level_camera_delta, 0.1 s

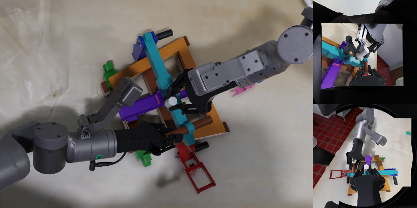R 158 676 172, -67 71 -22, -41 -10 91, 18. L 177 731 115, 96 25 16, 29 -69 -67, 17. Camera 848, 18 96 23, 98 -18 0

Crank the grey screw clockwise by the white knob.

R484499513500500500487 L500500500500500500487
